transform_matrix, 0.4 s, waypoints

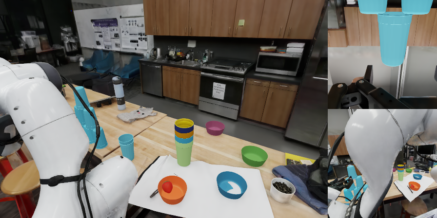R 604 -288 297, -11 -99 10, 99 -11 0, 88. Camera -299 156 653, 47 -77 -43, -86 -51 -4
matrix: -0.010 0.994 -0.109 0.604 -0.101 -0.109 -0.989 -0.288 -0.995 0.001 0.101 0.297; gripper: 0.088

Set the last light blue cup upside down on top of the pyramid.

matrix: -0.008 0.993 -0.121 0.600 -0.085 -0.121 -0.989 -0.284 -0.996 0.003 0.086 0.299
